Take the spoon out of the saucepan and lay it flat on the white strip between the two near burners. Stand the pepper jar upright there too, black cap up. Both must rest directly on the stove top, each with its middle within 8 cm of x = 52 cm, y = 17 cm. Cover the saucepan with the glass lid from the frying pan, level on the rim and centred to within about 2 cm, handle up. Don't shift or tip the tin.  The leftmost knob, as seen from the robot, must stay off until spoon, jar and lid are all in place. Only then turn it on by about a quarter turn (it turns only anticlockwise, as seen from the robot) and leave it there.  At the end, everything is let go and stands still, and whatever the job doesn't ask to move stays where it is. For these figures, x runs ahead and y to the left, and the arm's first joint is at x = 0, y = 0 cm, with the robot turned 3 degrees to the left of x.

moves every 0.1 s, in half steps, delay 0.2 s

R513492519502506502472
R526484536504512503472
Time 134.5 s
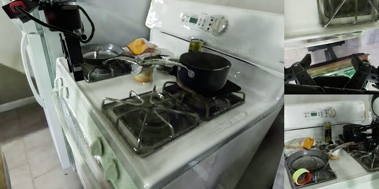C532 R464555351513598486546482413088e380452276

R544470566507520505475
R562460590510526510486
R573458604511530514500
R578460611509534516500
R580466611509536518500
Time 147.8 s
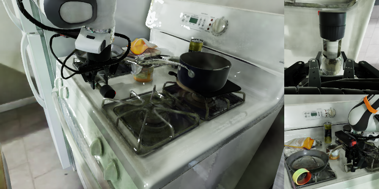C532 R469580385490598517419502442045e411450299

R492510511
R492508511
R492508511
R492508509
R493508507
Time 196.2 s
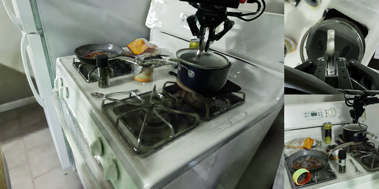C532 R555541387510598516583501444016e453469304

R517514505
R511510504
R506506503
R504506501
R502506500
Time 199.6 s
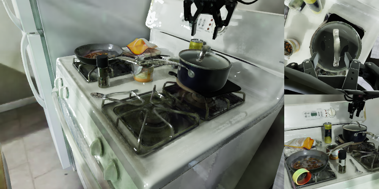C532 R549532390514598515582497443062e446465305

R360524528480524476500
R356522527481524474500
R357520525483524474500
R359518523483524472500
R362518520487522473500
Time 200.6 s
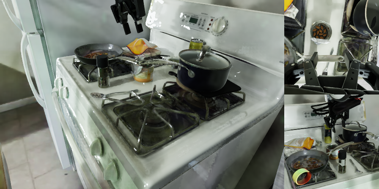C532 R494538405536593491563469429062e417453306

R379524495515496466500
R385526492519494467500
R395526486523490468500
R401526483525486468500
R406524480527484469500
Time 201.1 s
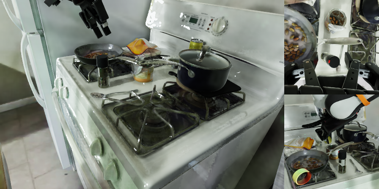C532 R469542408550586497558464427062e402450300

R407524478528482469500
R400528478533480468500
R394532477535478468500
R390544479536478472500e394526437
R390554480535478476500e398532447
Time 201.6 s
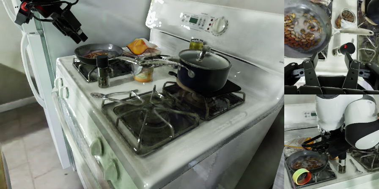C532 R450548407564575517560465428062e385451291

R394568488536482485500
R400580493536484491500
R415590498535488499500
R428596502532490504500
R438602506529492510500
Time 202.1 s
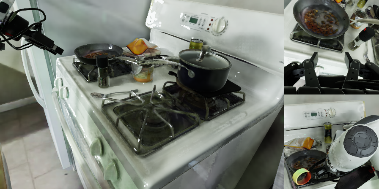C532 R429561405568562539565475428062e367457287

R443604509528494514500
R444610514528494514500
R444616516528496514500
R442604523528500501500
R443590532530506492500
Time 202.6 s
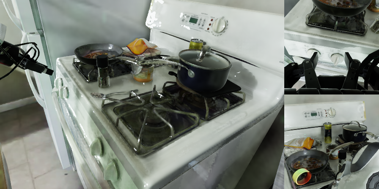C532 R416581406560561552568495427062e347472294

R439562541528512481500
R435538549525516476500
R449522553520516480500
R457518553515516485500
R488522551509512494500
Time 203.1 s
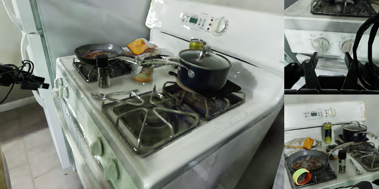C532 R408593411572542555561498421062e330494297

R510528551506510499500
R524528545504506503500
R526526542
R515526536
R504526531501496504500
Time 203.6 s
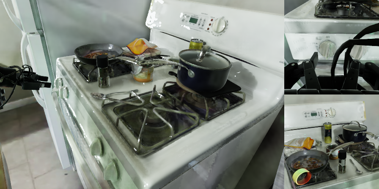C532 R412595418579536550555498416062e329498303

R497524528501494506500
R493522525501494506500
R488520520501494506500
R484516517501496506500
R481516515500496508500
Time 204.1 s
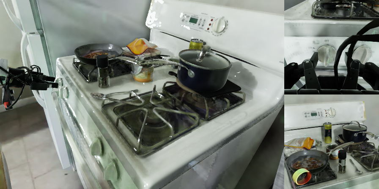C532 R416597421579535550555497416062e329502308

R479514512500496508500e499506504
R479514512500496508500e500506502
R480514510500496508500
R484510509501496506500
R491508506
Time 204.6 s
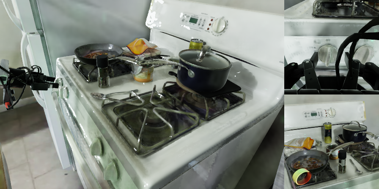C532 R415598422578536551555498417062e329504308

R495504503
hold
hold
hold
hold
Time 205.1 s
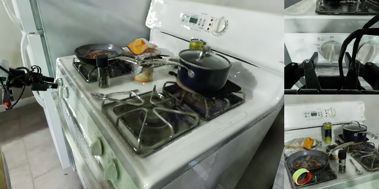C532 R413599423577537552556500417062e328504308

R500500500500500500460
R504500501500500500460
R504500501500500500460
R504500501500500500460
R502500500500500500463
R500500502500500500473
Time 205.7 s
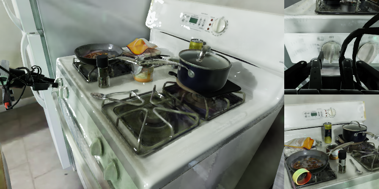C532 R414599422577538552556500417028e328505308

R500498500500500498480
R500498500500500498480
R500498500500500498480
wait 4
R504500503
R504500503
R504500503
R504500503
hold
R504500501
R502500500470486478490
R502500500439470458490
R502500500408456437490
R502500500392450428490
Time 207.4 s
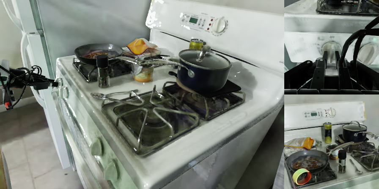C532 R414599423576537553561486422020e329504309

R502500502382448424490e547426542
R504500503376448423490e552424545
R504502503375446421490
R504502503375446421490
R504502503411462446490
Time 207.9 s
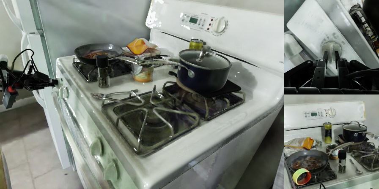C532 R414599422577535554552417479019e332498312

R504502503445480471490
R502502500472490488490
R504502501485496495490
R500500500500500500490
R500500500500500500490
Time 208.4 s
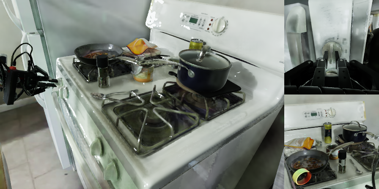C532 R413599423577536553531407518018e336493314

hold
hold
hold
Re500500500
Re500500500
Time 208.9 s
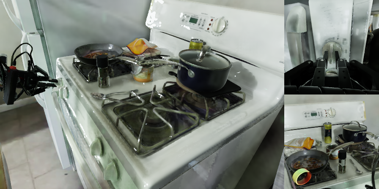C532 R413599423577536553531407518018e336493315

hold
R500500500500500500530
R500500500500500500530
R500500500500500500530
R498498500500500500520
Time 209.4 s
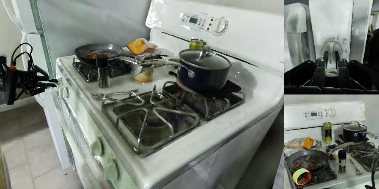C532 R414599422577536553531407518028e336493315

R496498501500500500510
R496498499
hold
hold
hold
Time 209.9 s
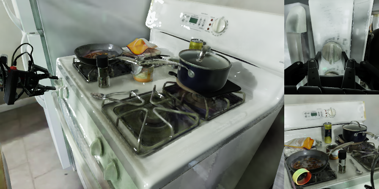C532 R414599423577536553532407517049e336493315

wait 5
R493496493
R488494489
R474490479
R462484466
R454482454
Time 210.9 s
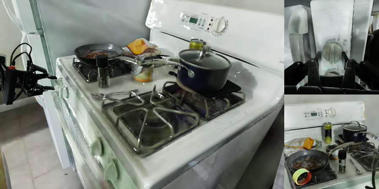C532 R411599423576536553532407518049e336492313

R449480447
R466486457
R484490468
R502494478
R509496485
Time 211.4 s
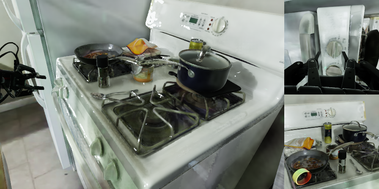C532 R402596418576535555531406517049e335489307

R511496488
R508496489
R506498491
R503498494
hold
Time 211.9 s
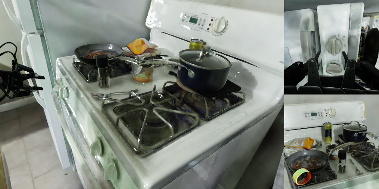C532 R403596416577535553531406517049e336487306

hold
hold
hold
hold
hold
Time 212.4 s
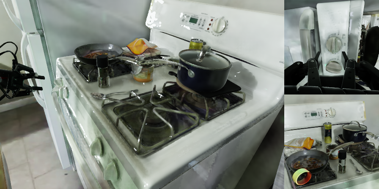C532 R403596415577536552532407518049e338485306

hold
hold
hold
hold
hold
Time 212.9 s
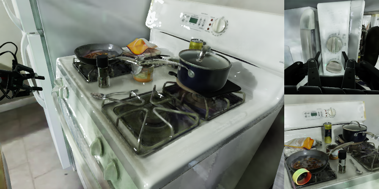C532 R403596415577536552532407518049e338485306

hold
hold
hold
hold
hold
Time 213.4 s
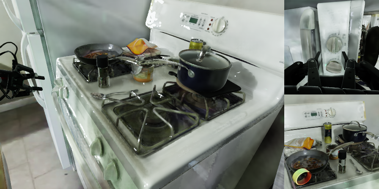C532 R403596415577536552532407518049e338485306

hold
hold
hold
hold
hold
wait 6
done
